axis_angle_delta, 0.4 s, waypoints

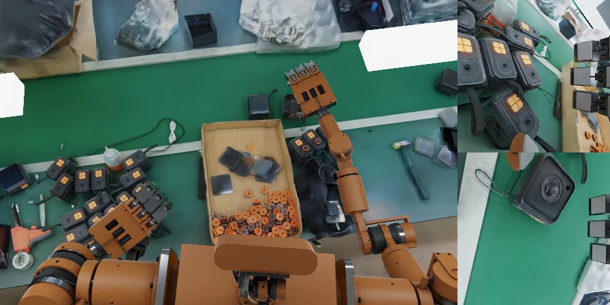R 712 -177 75, -4 -15 -99, -88 48 -4, 98, tips -128 -38 143, -204 -148 122, -183 -180 119, -156 -206 106. L 219 319 135, 34 9 -94, 94 -3 34, 78, tips -133 52 135, -172 141 127, -145 168 126, -120 193 114. Camera -46 55 1355, 39 2 -92, 6 -100 1

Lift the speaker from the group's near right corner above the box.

right position: -0.5 0.1 0.9; rotation: -0.76 -0.38 0.53 5.4; gripper: 9.7; thumb: 0.0 0.0 0.0; index: 0.1 0.1 0.0; middle: 0.0 0.0 0.0; ring: 0.0 0.0 0.0
left position: 0.0 0.0 0.0; gripper: 7.7; thumb: -0.1 0.1 -0.1; index: 0.0 0.0 0.0; middle: 0.0 0.0 0.0; ring: 0.0 0.0 0.0
